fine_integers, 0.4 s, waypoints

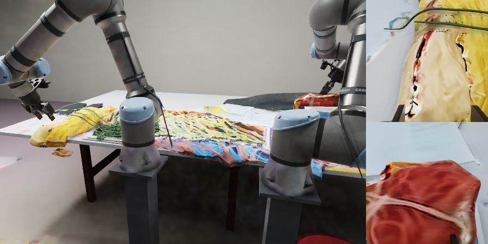R 645 -457 155, 12 46 -88, 96 -28 -2, 32. L 161 806 91, 50 -1 -87, -3 -100 0, 72. Camera -728 -120 425, 92 26 -31, 27 -96 0
64492,-45738,15530,-22253,-16634,-5440,3204,16062,80606,9050,30308,-452,8114,7163

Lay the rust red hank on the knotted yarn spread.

64544,-45761,15995,-22277,-16685,-5503,35,16062,80604,9047,30313,-450,8112,7203
